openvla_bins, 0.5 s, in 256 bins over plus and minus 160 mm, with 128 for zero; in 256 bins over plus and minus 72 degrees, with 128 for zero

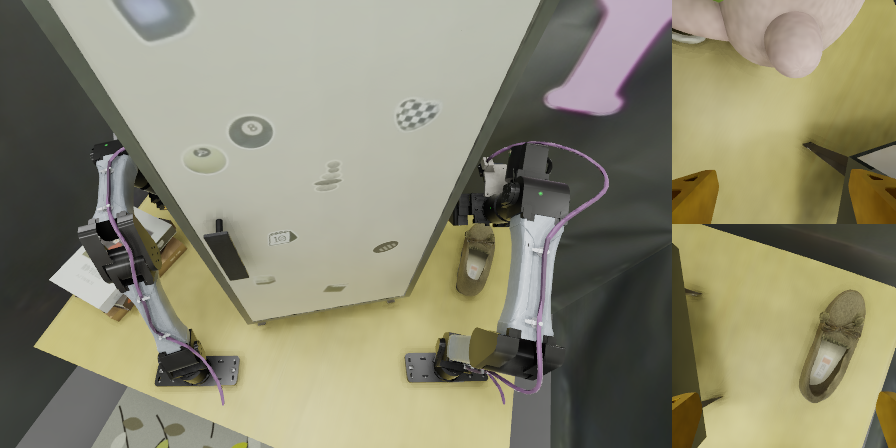R 316 -24 803, -2 6 100, 100 -1 3, 93. L -399 -77 991, 44 25 86, 85 -43 -31, 66. Camera 985, 1 -52 -85

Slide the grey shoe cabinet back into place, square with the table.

129 133 127 128 128 123 236 128 185 79 146 137 189 110
